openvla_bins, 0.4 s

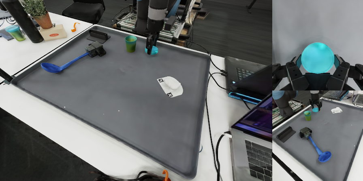R 86 -230 616, -2 59 80, -42 72 -55, 69. Camera 412, 2 -59 -81

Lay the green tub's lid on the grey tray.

127 138 142 128 128 128 87
